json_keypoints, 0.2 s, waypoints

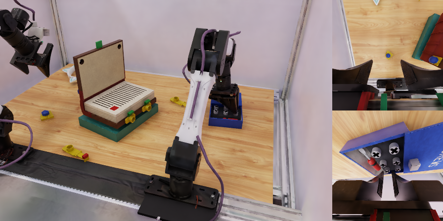R 437 -395 48, 0 -15 -99, 99 -14 2, 25. L 257 327 186, 58 -1 -82, -1 -100 0, 89. Camera -556 -440 623, 81 26 -52, 30 -95 0
{"right": {"points": [436.7, -377.1, 167.2, 414.3, -391.5, 48.0, 458.9, -397.7, 48.9]}, "left": {"points": [188.1, 327.9, 283.6, 256.8, 272.3, 185.9, 257.7, 381.3, 185.3]}}

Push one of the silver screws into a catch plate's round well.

{"right": {"points": [435.1, -380.3, 161.0, 411.6, -392.8, 41.8, 456.0, -398.9, 42.1]}, "left": {"points": [187.9, 327.9, 283.5, 256.8, 271.9, 185.9, 257.8, 381.6, 185.3]}}
